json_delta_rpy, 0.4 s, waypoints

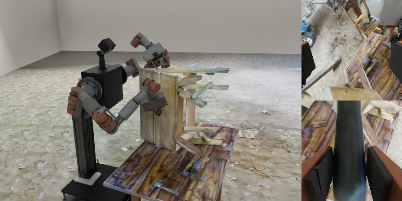R 464 -219 461, 7 57 -82, 89 34 31, 29. L 425 -47 722, 69 -45 -56, -72 -51 -47, 72. Camera 946 -1676 1093, -32 88 -34, 94 34 0

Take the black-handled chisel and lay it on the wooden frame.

{"right": {"position": {"x": 48.1, "y": 60.2, "z": 136.9}, "rotation": {"roll": 2.3, "pitch": -6.5, "yaw": 10.2}, "grip": 0.00}, "left": {"position": {"x": -0.1, "y": -0.1, "z": 0.0}}}
